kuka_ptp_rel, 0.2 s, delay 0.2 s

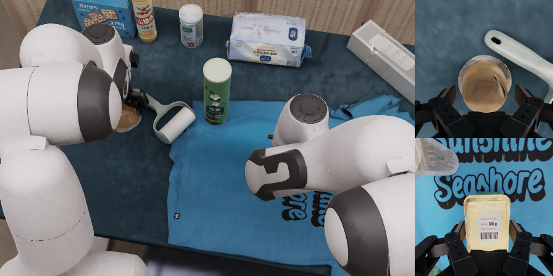R joints 16 5 5 -154 0 163 65, 398 -91 83, 6 3 -100, -100 -1 -7, 61. L joints 13 23 -2 -134 1 157 -35, 507 338 39, 1 -1 -100, 0 -100 1, 85. Camera -115 0 1237, 43 8 -90, 17 -98 0

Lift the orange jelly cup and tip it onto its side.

R: PTP_REL {A1 0.14, A2 0.83, A3 -0.26, A4 0.33, A5 -0.36, A6 -0.04, A7 0.22}
R: GRIP(21.4)
L: GRIP(84.8)
